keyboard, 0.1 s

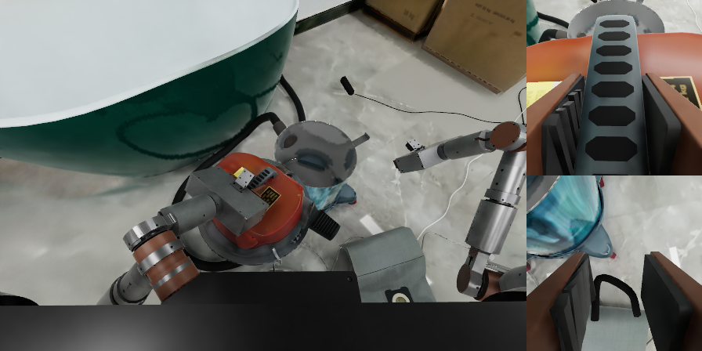R 430 636 419, -16 91 39, 92 0 39, 26. L -17 518 272, 50 64 59, 76 0 -64, 25. Base. Camera 1029, 1 86 50, 100 -1 0

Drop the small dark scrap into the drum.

R> a3 r2 w2 x12 L> x25
